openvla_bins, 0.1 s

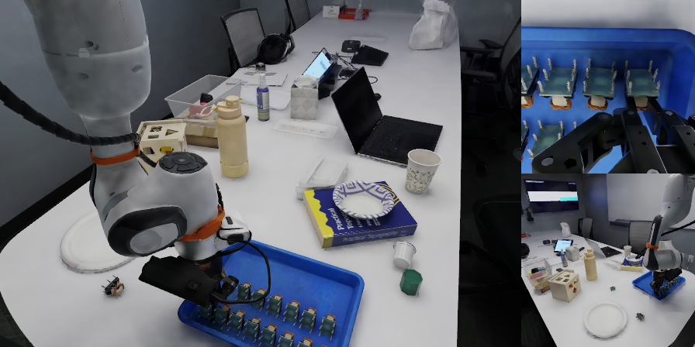R -101 261 714, 4 82 58, -90 -22 38, 15. Camera 641, -4 -83 -56

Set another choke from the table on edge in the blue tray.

128 128 128 128 128 128 80
